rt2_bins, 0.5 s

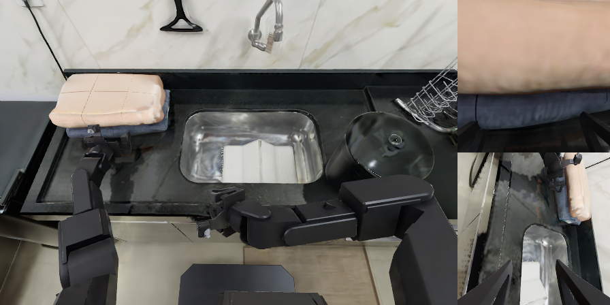R 307 88 335, 49 67 -56, 73 4 69, 50. L 586 476 205, 93 0 -37, 1 -100 2, 100. Camera 132 35 931, 47 2 -88, 2 -100 -1

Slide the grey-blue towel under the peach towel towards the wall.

0 128 128 128 128 128 128 127 101 127 148 127 127 127 0
